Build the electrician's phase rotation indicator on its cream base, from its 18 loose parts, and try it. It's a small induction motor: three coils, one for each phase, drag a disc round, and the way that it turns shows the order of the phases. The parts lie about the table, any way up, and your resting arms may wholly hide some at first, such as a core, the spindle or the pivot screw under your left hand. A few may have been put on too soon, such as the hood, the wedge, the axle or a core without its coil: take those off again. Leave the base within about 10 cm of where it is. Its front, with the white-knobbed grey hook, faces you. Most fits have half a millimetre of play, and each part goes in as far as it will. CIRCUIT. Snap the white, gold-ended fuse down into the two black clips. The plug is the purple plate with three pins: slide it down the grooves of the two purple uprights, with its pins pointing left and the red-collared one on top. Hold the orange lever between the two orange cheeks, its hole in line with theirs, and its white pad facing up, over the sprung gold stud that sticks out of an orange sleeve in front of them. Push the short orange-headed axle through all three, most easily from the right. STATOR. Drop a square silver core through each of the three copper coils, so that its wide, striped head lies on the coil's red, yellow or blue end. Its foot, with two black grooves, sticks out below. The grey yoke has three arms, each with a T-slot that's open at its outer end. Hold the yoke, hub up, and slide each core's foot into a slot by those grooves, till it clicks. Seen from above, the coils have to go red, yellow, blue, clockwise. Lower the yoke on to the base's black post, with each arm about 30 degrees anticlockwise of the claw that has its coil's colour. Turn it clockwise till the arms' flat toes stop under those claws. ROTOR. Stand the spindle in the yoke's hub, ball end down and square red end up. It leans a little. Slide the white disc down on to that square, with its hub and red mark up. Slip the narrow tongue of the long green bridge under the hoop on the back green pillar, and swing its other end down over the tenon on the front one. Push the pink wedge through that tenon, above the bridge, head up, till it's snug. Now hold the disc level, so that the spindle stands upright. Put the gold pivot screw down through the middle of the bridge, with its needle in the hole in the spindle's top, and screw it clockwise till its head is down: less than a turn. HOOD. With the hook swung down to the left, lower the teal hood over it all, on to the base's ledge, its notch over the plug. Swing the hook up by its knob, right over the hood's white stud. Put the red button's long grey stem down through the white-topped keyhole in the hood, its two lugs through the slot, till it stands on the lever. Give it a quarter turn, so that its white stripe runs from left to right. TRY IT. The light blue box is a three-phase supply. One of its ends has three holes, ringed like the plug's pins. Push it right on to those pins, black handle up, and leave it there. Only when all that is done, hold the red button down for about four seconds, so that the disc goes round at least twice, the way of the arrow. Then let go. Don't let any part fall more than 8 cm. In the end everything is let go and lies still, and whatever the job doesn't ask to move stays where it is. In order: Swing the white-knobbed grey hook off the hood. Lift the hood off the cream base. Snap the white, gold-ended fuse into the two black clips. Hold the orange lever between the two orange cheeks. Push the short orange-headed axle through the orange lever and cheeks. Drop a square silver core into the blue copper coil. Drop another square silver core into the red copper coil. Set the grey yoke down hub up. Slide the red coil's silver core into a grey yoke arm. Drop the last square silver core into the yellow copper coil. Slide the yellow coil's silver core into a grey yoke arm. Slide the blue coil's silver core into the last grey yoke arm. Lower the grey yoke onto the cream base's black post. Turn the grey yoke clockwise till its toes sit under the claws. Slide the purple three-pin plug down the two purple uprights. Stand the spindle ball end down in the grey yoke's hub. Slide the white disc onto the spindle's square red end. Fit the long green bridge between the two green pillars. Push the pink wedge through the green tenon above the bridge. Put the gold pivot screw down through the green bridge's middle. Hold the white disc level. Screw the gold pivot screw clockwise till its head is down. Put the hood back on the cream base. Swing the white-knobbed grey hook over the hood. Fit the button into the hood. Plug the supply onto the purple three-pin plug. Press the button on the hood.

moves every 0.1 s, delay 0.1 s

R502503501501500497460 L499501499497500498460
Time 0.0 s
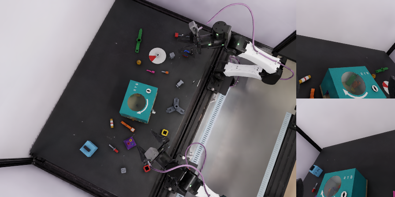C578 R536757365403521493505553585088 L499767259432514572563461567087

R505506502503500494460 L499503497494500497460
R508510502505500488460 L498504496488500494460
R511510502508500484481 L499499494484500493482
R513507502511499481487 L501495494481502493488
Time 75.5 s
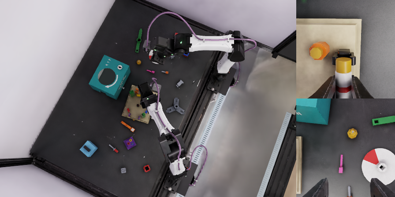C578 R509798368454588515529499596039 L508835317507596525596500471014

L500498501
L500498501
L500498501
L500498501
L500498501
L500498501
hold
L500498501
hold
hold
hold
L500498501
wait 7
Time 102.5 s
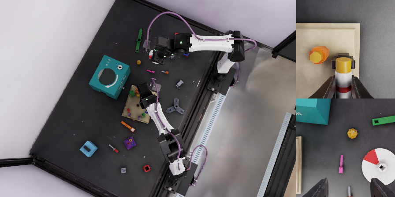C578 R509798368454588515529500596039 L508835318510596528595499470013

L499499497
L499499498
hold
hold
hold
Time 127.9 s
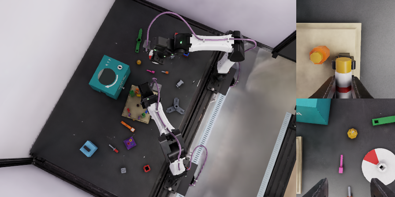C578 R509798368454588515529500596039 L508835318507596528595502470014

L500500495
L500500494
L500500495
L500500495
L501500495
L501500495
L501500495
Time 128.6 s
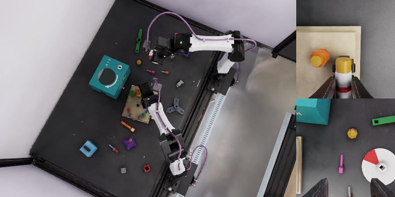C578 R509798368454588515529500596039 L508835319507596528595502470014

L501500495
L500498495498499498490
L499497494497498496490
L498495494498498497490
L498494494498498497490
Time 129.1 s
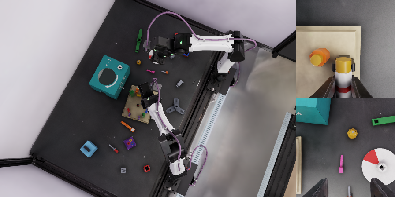C578 R509798368454588515529500596039 L508835318508596528595501470013

L498494494
L498495494
L498495495
L499496496
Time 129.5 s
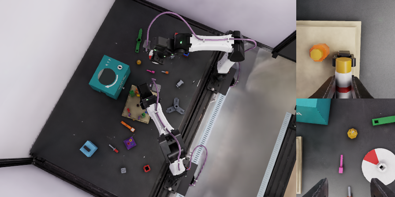C578 R509798368454588515529500596039 L508835317509596528596499471014

L499497497
L499497497
L499497497
L499497497
L499497497
L499497498
L500497499
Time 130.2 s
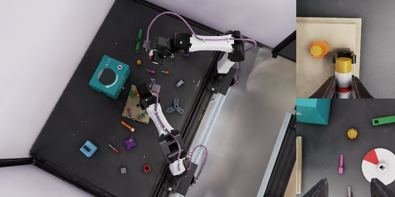C578 R509798368454588515529500596039 L507835316510596527596498472014

L500497499
L499498500
L499498500
L499499503
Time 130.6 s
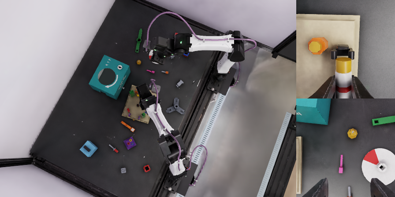C578 R509798368454588515529500596039 L508835315510596526596498472014

L499499503
L499499503
L499499503
L499499503
L500499503
L500499502
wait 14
L500499502501501501490
L501499504502502502490
L500499505502502502490
L500499506
L500499507
L500499507
L500499507
L500500507
L500500507
L499500506
L499501505
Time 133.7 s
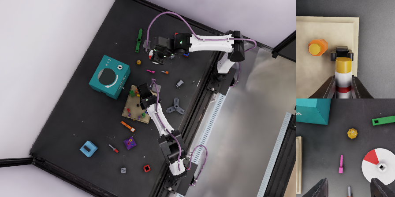C578 R509798368454588515529500596039 L508834316509596527596499471014

L499502502
L499502501
L500502500
L500503499
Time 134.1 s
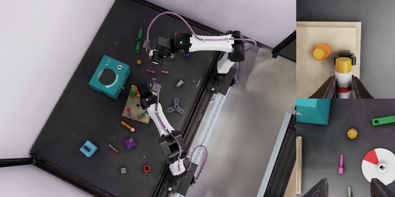C578 R509798368454588515529500596039 L508834317509596528596500471014

L500503499
L500502499
L500503499
L501502499
L500502499
L500502499
L500502499
L500502499
L500502499
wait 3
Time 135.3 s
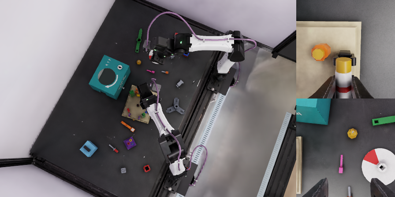C578 R509798368454588515529500596039 L508835317509596528595500470014

hold
L500501499
hold
L500502499
L500503500
L501504499499500500490
L501505498
L501508495497500500490
L501510493496500500490
L503516488493499499490
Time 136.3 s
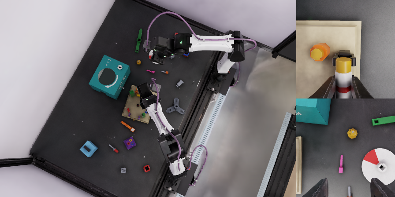C578 R509798368454588515529500596039 L508835317509596527595500470014

L504523483491499499490
L505531475487499498490
L507540468483499497490
L508544467483499497490
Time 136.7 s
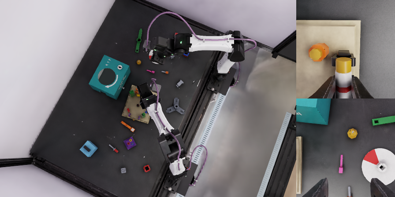C578 R509798368454588515529500596039 L508836317509596526595499470014

L508545466483499497490
L507536467485500498490
L508536466485499498490
L505525477490500498490
L503515487495500499490
L502509493498500500490
L501502499501500501490
L501503499
L500503498
L500503498
L500503498
L500503498
L500503498
L500503498
L500503498
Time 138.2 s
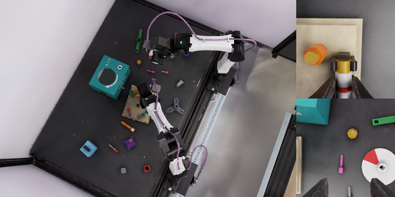C578 R509798368454588515529500596039 L508838317509596525596498470014

R500500500500500500487 L500502499500500500514
R500500500500500500487 L499500501500500500512
R506507497500499501491 L498492498500500500510
R512514495501499502500 L497484494
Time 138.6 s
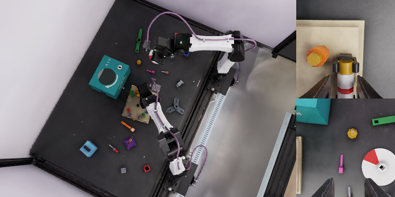C578 R509798368454588515529500596028 L507838318509596526596499471024

R520525492501499504500 L498475493
R525526491502499507500 L499467492
R519519491502499509500 L497462494
R516517491503499512500 L497454496
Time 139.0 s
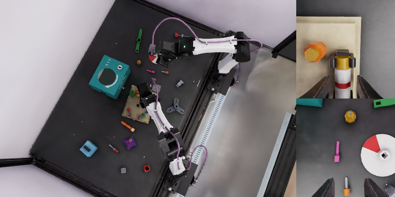C578 R517809367456589514529499596027 L508837316510597524595498470024

R513519492503500513500 L497450495
R517526492503500513500 L498447495
R509515495503501511500 L499457493
R508513495503501512500 L499460490501496501500
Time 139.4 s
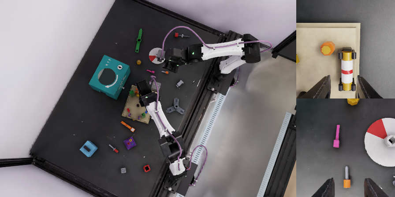C578 R527819364450586514526499596027 L507826318509596526595500470024

R508514495503501512500 L499463486502492502500
R517523493503501512500 L497460486503489503500
R520527493503501510500 L492457479506483504500
R517526494502502511500 L488460470507478504500
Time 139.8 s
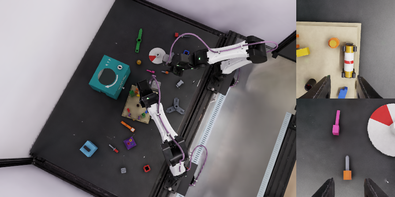C578 R534827361445582515525499597027 L506817316504595530597504475024

R507522497502502510500 L485470463507474504500
R500520499501503508500 L481477463509472505500
R493509501501503507500 L479483467511472506500
R491503501501502506500 L479487470512472506500
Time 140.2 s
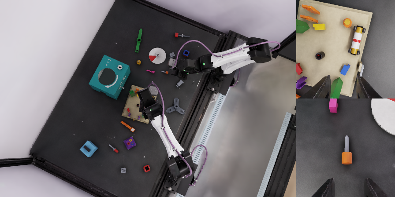C578 R538835361442579516526499597027 L503811304492593535599510498024

R493499500501502505500 L478488473513472506500
R496499500501501504500 L478488475514472506500
R499502500 L477489476515472506500
R500503501 L477490476516472506500
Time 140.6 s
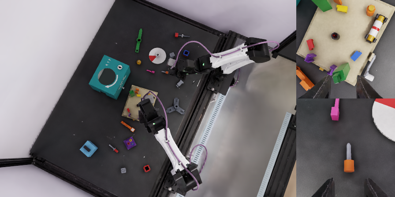C578 R536834361438577517526500597027 L499811295478589540597514522024

R500502501 L477490476517472506500
L477490476518472506500
L476492475518473506500
L476493475519473506500
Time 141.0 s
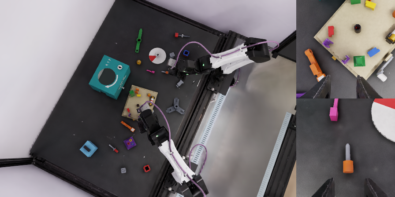C578 R536835361438576518527500596027 L495811287465583544589515543024

L475497474519473506500
R501502500 L476499474519474506500
R501501499 L477506477520474506500
L477511479520475506500
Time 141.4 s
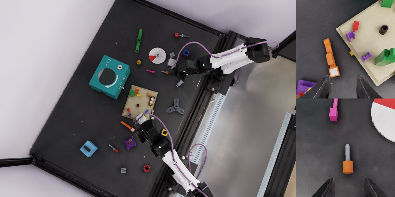C578 R536835361438576518527499596027 L490814278451575545576511564024

L482518488518479506500
L484520495516483506500
L487518502514488506500
L488515506511492505500
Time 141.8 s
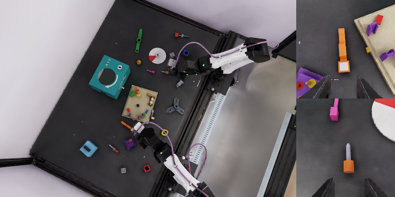C578 R536835361438576518527499596027 L488824272442569543563505577024

L489513506508494504500
L490508506507496504500
L491502505507496504500
L493501504506497503500
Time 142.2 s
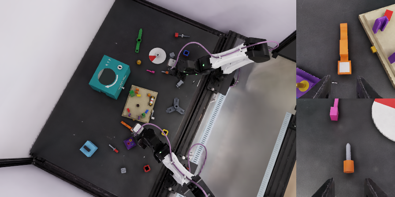C578 R536835361438576518527499596027 L487831272439566544560503580024

L494502503505497503500
L495504502504497502500
L496507501503497501500
L496506501503497501500
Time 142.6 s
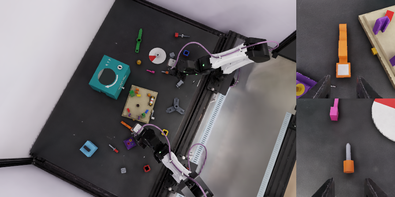C578 R536835361438576518527499596027 L486833273438564545560502580024

L495505501503497501500
L496504500502497501500
L496501500502497501500
L496499500502498501500
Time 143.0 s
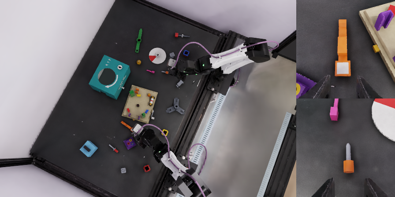C578 R536835361438576518527499596027 L486836273438564545560502580024

L496498500502498501500
L497499499502498501500
hold
hold
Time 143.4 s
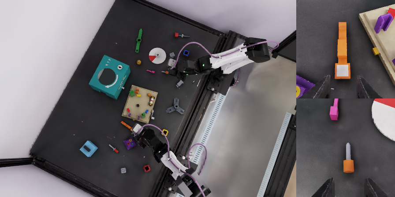C578 R536835361438577518527499596027 L485835274437563545560502580024

hold
hold
hold
hold
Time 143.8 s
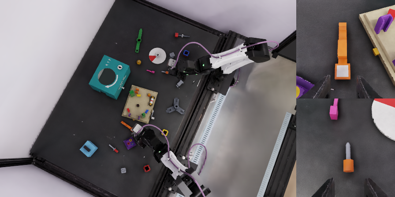C578 R536835361438577518527499596027 L485835274437563546559501581024

hold
hold
R498506502 L497507500500499499510
R496512503500500499500 L495513501500499497510
